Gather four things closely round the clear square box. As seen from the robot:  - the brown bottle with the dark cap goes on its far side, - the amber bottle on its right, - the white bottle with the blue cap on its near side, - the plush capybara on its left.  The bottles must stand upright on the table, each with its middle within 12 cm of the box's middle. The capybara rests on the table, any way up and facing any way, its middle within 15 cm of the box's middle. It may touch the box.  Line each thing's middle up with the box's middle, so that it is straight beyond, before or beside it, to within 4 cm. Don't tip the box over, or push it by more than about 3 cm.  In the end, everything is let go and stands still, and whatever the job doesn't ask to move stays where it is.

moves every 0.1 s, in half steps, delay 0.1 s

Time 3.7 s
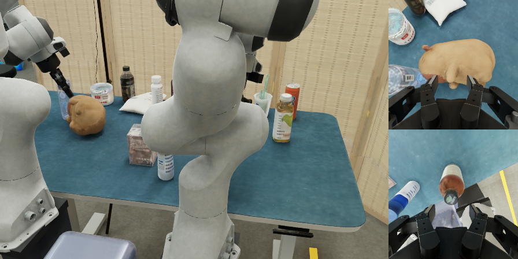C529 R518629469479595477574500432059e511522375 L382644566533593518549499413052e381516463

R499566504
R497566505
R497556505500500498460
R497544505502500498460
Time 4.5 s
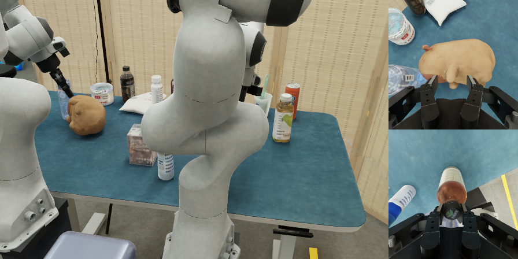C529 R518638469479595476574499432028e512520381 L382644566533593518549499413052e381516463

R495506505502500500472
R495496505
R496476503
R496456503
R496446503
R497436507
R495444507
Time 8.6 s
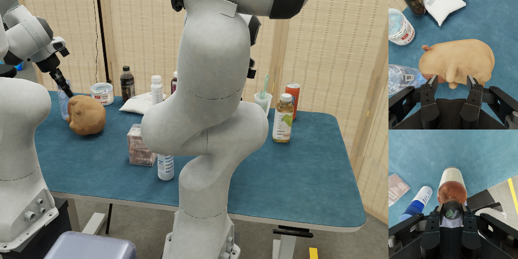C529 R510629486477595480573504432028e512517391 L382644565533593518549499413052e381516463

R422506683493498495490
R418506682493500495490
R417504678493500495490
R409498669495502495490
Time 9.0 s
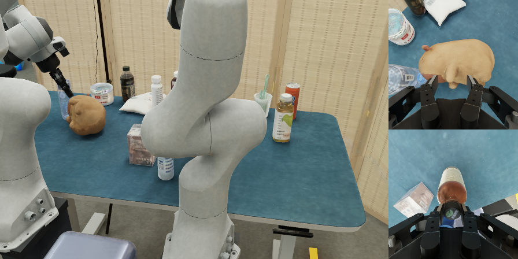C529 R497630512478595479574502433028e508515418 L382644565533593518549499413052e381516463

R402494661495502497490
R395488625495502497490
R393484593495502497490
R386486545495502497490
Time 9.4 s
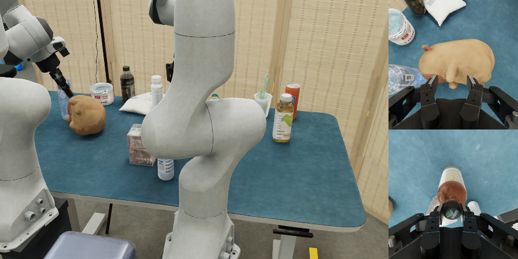C529 R481631534479595478575502433028e501519437 L382644565533593518549499413052e381516463

R380488510
R399500490
R420512484
R457520490
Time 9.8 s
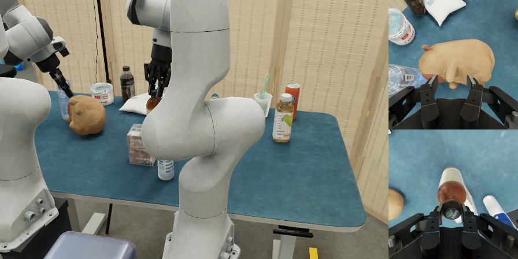C529 R462634535479595476575500434028e496522444 L382644565533593518549499413052e381516463

R485526497502506498490
R504522499502506498490
R510516498502506498490
R509502496502506500490
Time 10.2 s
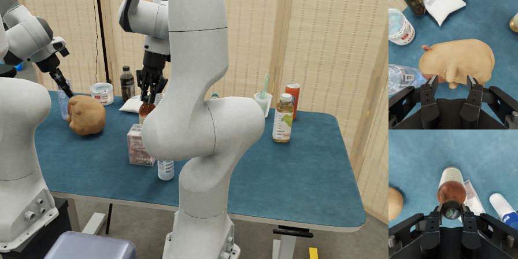C529 R459639535479595475575500434028e494523446 L382644565533593518549499413052e381516463

R511498494
R511498494
R511498494
R511498494
R511498494
R511498494
R511498492
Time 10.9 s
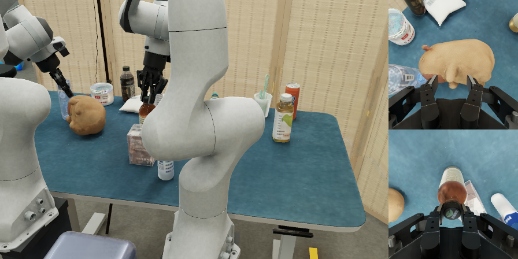C529 R459639535478595476574500433028e494523446 L382644565533593518549499413052e381516463

R509498492
R507498493
R503498495
R502498498
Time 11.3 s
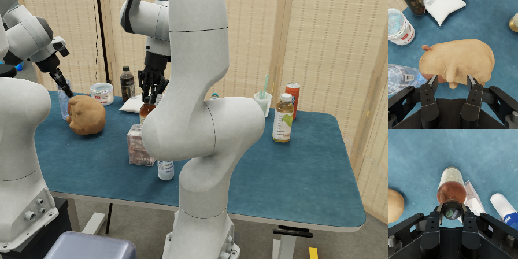C529 R460639535478595477573500432028e494522445 L382644565533593518549499413052e381516463

hold
hold
hold
R500500500500498498532
R500502500500498498532
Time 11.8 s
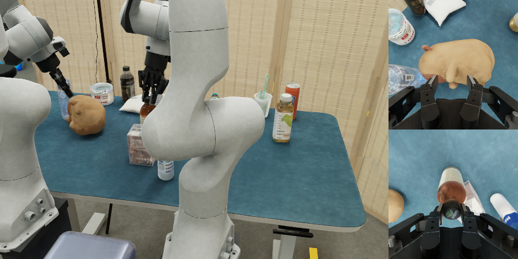C529 R460639534478595477573500432028e494522445 L382644565533593518549499413052e381516463

R502488500500498498532
R502472500500498498521
R504450491502500498509
R507430480
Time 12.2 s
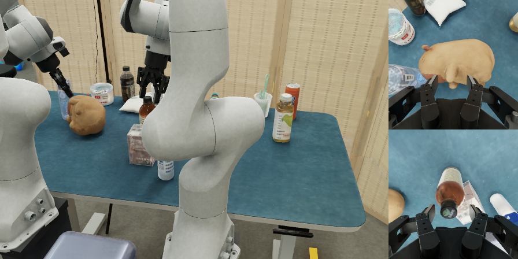C529 R461637535478595478573501432060e495521442 L382644565533593518549499413052e381516463

R518428442505506493518
R529436405508510488518
R543454360513518481516
R552466330518522478500
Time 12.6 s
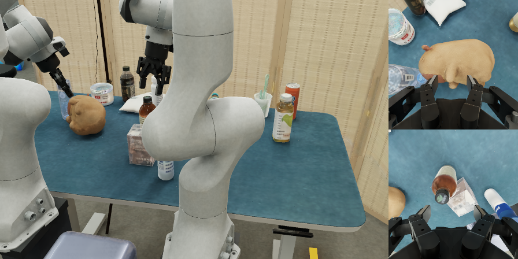C529 R464627526482597481569499428078e500517430 L382644565533593518549499413052e381516463

R555488315524526475500
R556504309528526474500
R550528330524522477500
R548544355523518480500
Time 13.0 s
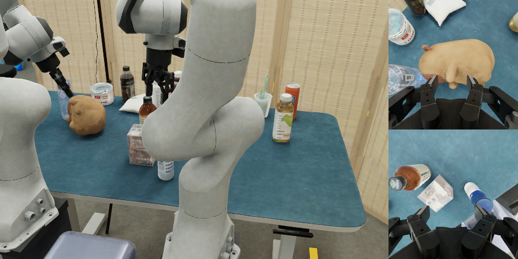C529 R471627500493599492559497419078e508515404 L382644565533593518549499413052e381516463

R541544401517514485500
R535536439514510487500
R524520475508506490500
R516506497507504493500
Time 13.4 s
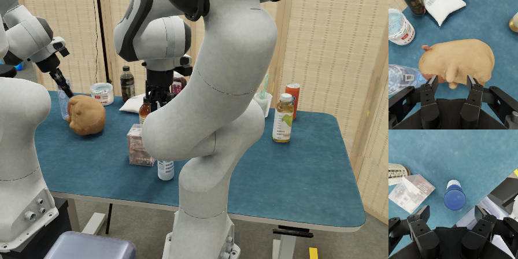C529 R475633486497600497554499416078e513518387 L382644565533593518549499413052e381516463

R510498510505502495500
R509496515505500495500
R508496513505500495500
R508496511503500495500
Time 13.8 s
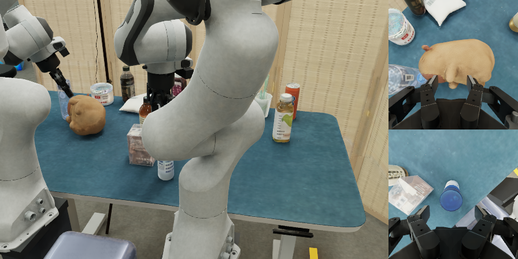C529 R476633486498600499553500416078e513518385 L382644565533593518549499413052e381516463

R508496509
R505498507
R503498506
R499498504
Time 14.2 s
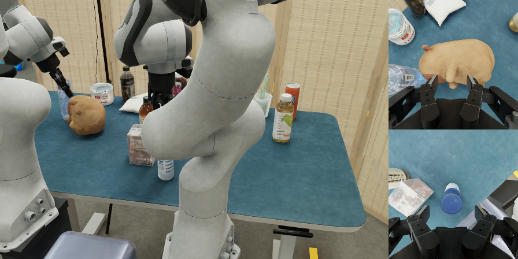C529 R477633486499600500553500415078e511518385 L382644565533593518549499413052e381516463

R498498502
R498498502
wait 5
R500514500
R502528500
R502548502
R502568502
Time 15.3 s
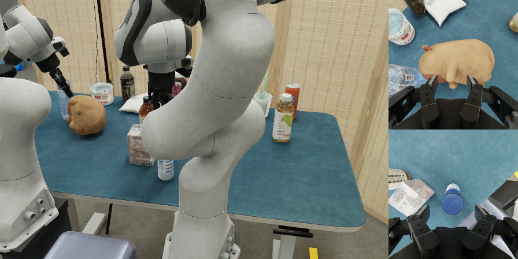C529 R477633487500600500553500415078e511518386 L382644565533593518549499413052e381516463

R504578499
R504578497
R504564497498500498460
R502548500498500498460
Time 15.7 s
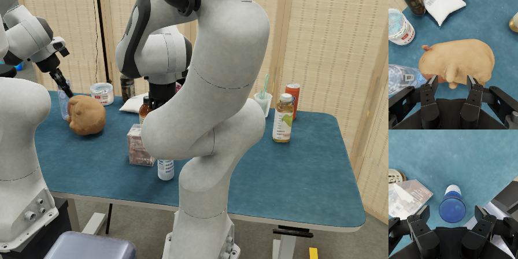C529 R477643487500600500553500415075e509516392 L382644565533593518549499413052e381516463

R502532500500500500460
R500520502500500500460
R502514500500500500460
R502512500500500500460
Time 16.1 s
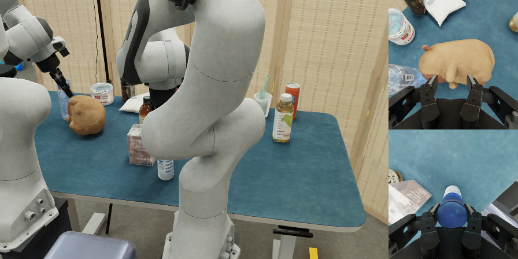C529 R477645487500600500553500415043e508515395 L382644565533593518549499413052e381516463

R502502500500500500460
R502492500500500500460
R502472500
R502452500
R502442500
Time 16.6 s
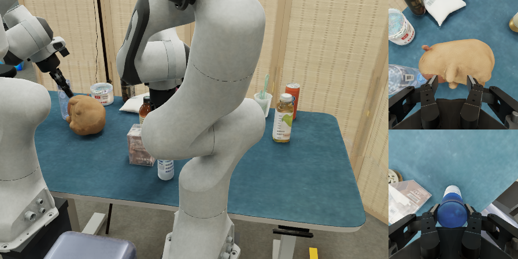C529 R477645487500600499553499415043e508516395 L382644565533593518549499413052e381516463

R502438500
R502448500
R504462497
R505474495
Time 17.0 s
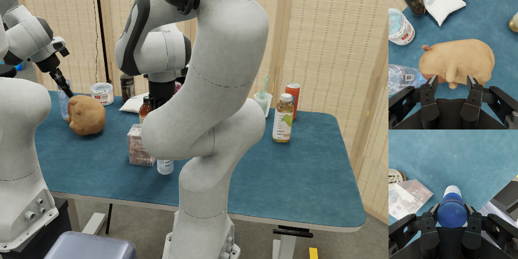C529 R477640488500600499553499415043e509516392 L382644565533593518549499413052e381516463

R505482495
R503484495
R503484495
R502486498
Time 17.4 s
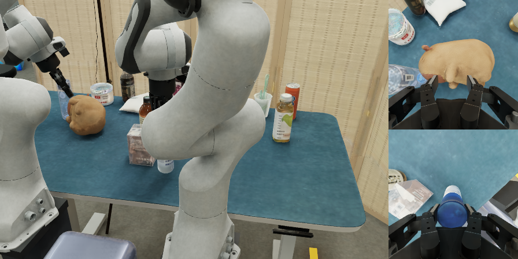C529 R477638487500600499553499415043e510517389 L382644565533593518549499413052e381516463

R500490500
R500496500
hold
R500504500
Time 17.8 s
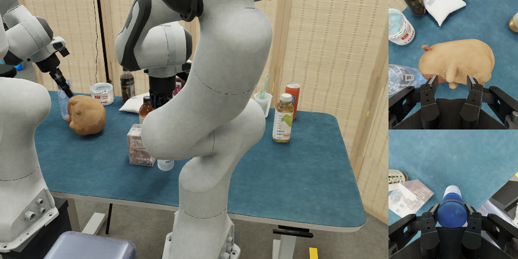C529 R477636487500600500553500415043e510517387 L382644565533593518549499413052e381516463

R500506500
R500506500
R500506500
R500506500
R500506500
R500506500
R500504500
R500504500
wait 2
R484502499
R470500493
R431496490
R394494487
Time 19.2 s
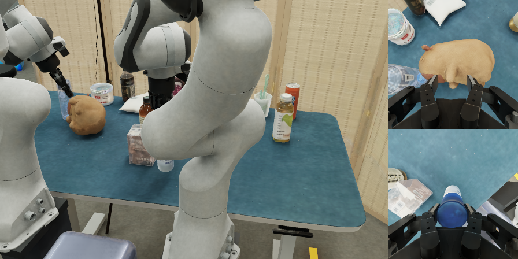C529 R476637486501600500554499416043e510517388 L382644565533593518549499413052e381516463

R370492510
R360490534
R383512550499504504490
R405534558497506505490
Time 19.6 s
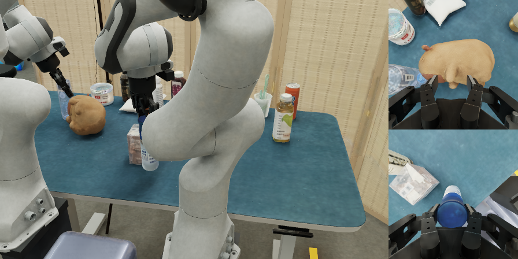C529 R462635486502600502556500417043e507516392 L382644565533593518549499413052e381516463

R437552544495508505490
R458558528495508505490
R473546517497508505490
R480530512499508504490
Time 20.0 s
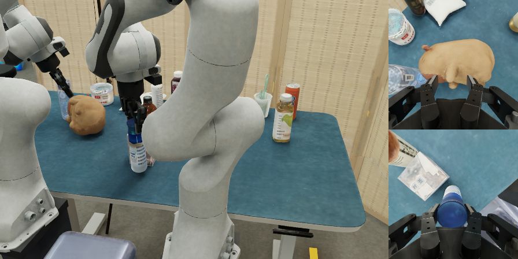C529 R454644492501600499556499417043e501514406 L382644565533593518549499413052e381516463

R483510509501508504490
R485498509503508504490
R487498506502508502490
R487498506502508502490
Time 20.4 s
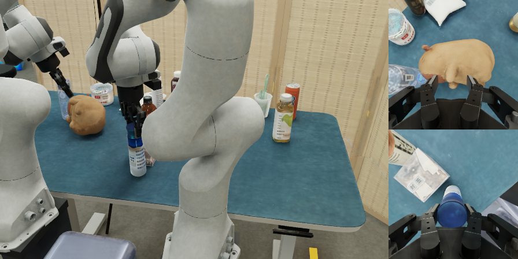C529 R454645492501600499556498417043e500514409 L382644565533593518549499413052e381516463

R487498506502506502490
R487498506502506502490
R489498506
R491498504
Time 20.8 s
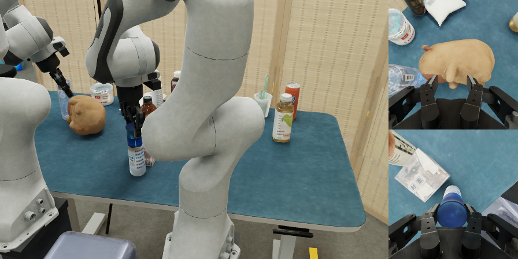C529 R453645492501600500554499416043e500514409 L382644565533593518549499413052e381516463

R492498503
R496498501
hold
hold
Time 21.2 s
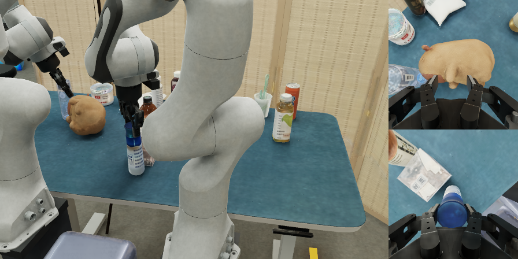C529 R452645493500600500553500415043e500514410 L382644565533593518549499413052e381516463

hold
hold
hold
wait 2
R502502500498500500535 L505500503
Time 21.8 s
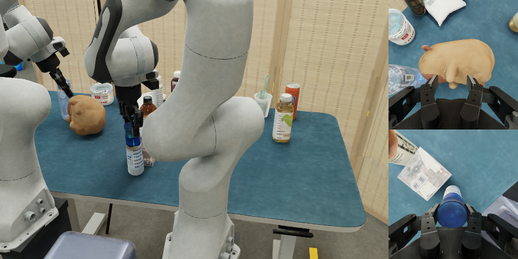C529 R452645493500600500554500416043e500514410 L382644565533593518549499413052e381516463

R502502500498500500535 L507500507500502500500
R502488500498500500535 L513510514
R502474500498500500526 L515524517500504500500
R512454500498502500514 L513542516
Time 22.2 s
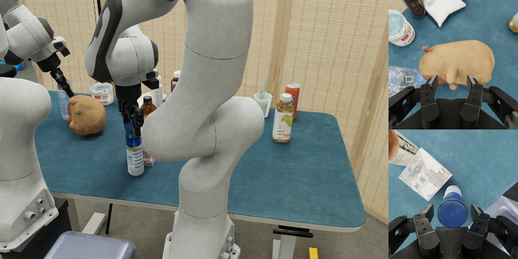C529 R452644494500600500553500415077e500514409 L383644566533593518548500412052e382517464

R522436500 L511554516
R559436511500508500500 L508560513
R593442521500512500500 L506558511
R637458536500520500492 L506542511
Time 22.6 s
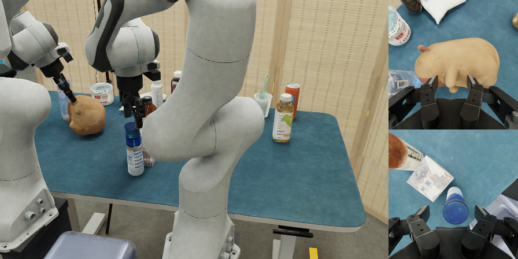C529 R455637497499600500549500413078e502514406 L384652567532593516547499412052e383518469

R668472548500524498492 L504528511
R685482553500530498493 L504518509504500499460
R689486552498532498500 L505516505504500499460
R682486552498534498500 L505516505504500499460
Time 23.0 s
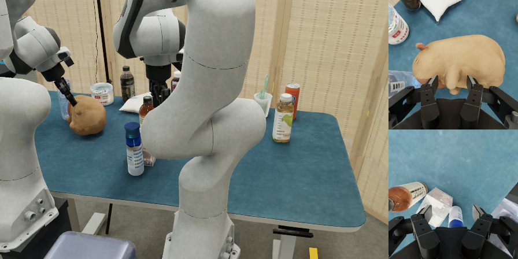C529 R480634506499600501533501406070e505514404 L384654568533593517547499412036e384519472

R677484555497536496500 L507516503502500500464
R674486559495538497500 L507516503502500500476
R672492564493540497500 L506514501500500498478
R673496568493540497500 L506504501500500500479
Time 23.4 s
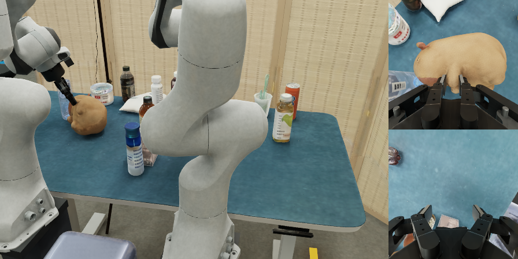C529 R506630515498600503512503401070e507514408 L384654568533593518547500412021e384519473

R676500569493542497500 L506494501500500500479
R674502570491542498500 L506474499
R674500570491544498500 L506454499
R672498570491542498500 L506444499
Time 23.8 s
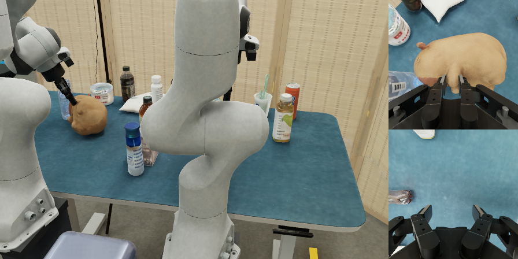C529 R533629525499600503489503401070e509515419 L384654568532593518547500412021e384519472

R670498572492542499500 L506436497
R668498573494540501500 L507442495
R666498575494540503500 L507450493
R658500572495536505500 L506460489
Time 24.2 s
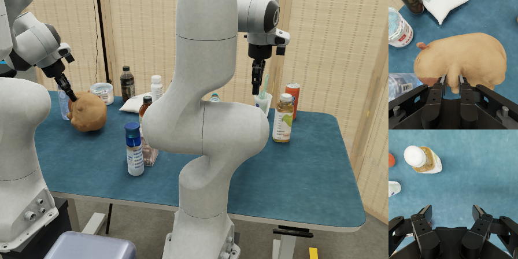C529 R559627535502600502468502405070e513518433 L384650570532593518547501412021e384518470

R649500570495532505500 L504468487
R619512559495524505500 L504470487
R591524550497516505500 L502470487
R551536531497508505500 L502472489
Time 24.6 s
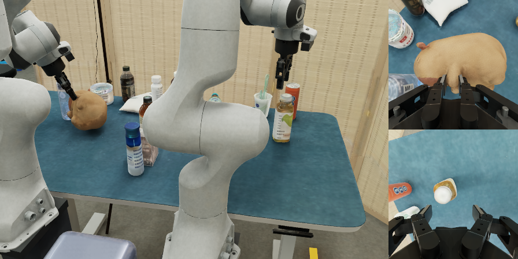C529 R578627543502600501456502410070e518523445 L385649569532593518547501412021e383518469

R522542518497504507500 L500478490
R505530507499502506500 L502488491
R500514502 L502498491
L503504495
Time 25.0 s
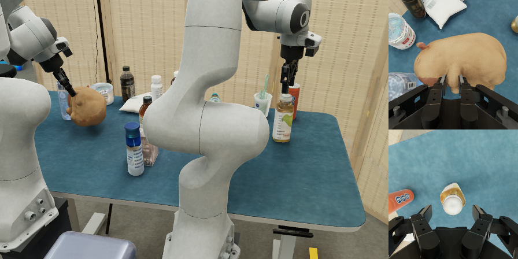C529 R582633545502600498453499412070e520527452 L385645568533593518547500412021e382517466

R501496504 L502508500
R500496502 L499506504
R500496502 L497504507
L495504507
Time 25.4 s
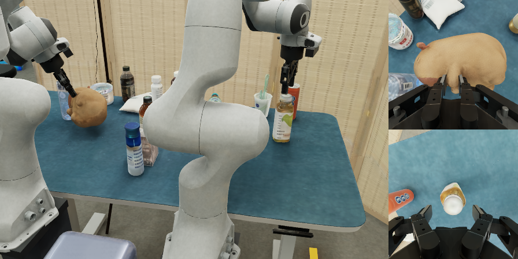C529 R582633546501600499453500412070e521528452 L385645567534593517547500412021e382517465

L495504507
L497504507
L497504507
L497504507
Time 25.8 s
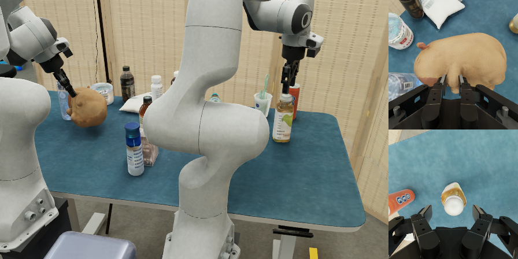C529 R583633546500600500453500412070e521528452 L385645567533593518547500412021e382517465

L499504506
L499504506
L499504504
L501502504
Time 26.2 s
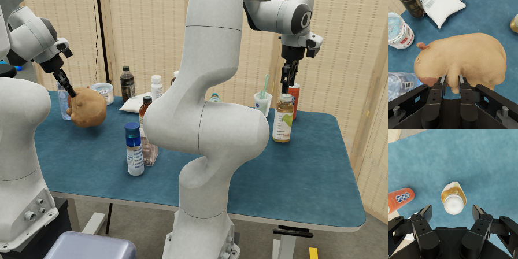C529 R582633546500600500453500412070e521528452 L385645568533593518547500412021e382517466

hold
hold
hold
hold
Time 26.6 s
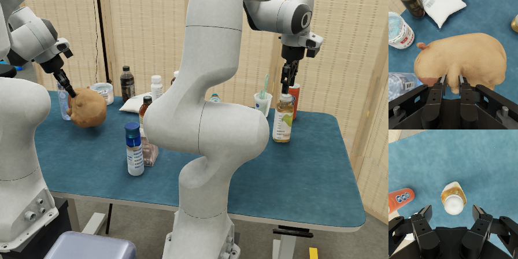C529 R582633546500600500453500412070e521528452 L385646568533593518547500412021e383517466

hold
L508498490500504500490
L516498479500506500490
L540498450500518500490
L560496420500528500490
L586492382500546498490
L603484355501560496490
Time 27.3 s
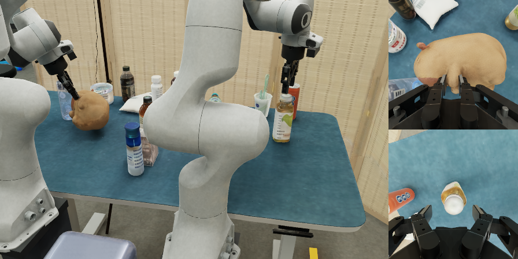C529 R582633546500600500453500412070e521528452 L390647564533594514540499408021e383517464

L612478337503570495490
L615474328503574495490
L604482338503566495490
L594490350503558495490
